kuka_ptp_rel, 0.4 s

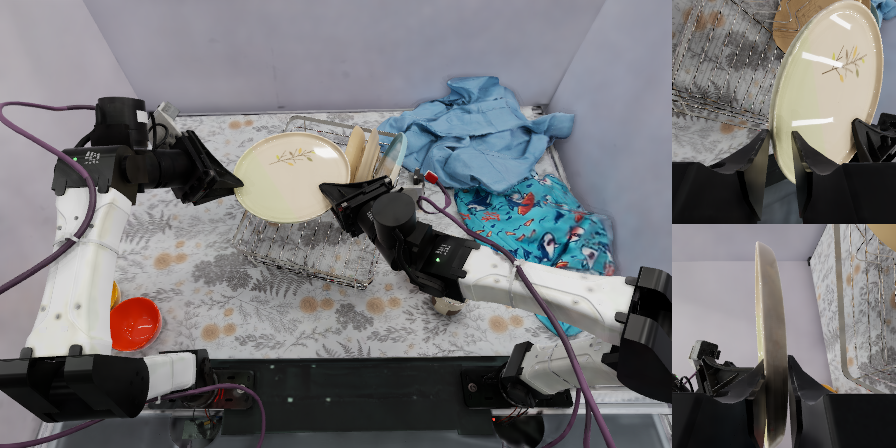R joints 58 79 53 13 31 92, 287 45 276, 88 43 -19, -13 -17 -98, 13. L joints 2 74 84 -61 30 -34, 292 216 292, 57 -47 -67, 20 -71 67, 20. Camera -128 22 849, 52 2 -86, 0 -100 -2

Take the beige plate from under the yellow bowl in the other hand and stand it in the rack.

R: PTP_REL {A1 0.10, A2 0.16, A3 0.15, A4 0.07, A5 0.37, A6 -0.49}
R: GRIP(0.0)
L: PTP_REL {A1 3.09, A2 1.72, A3 6.18, A4 -6.43, A5 1.35, A6 3.31}
L: GRIP(21.1)
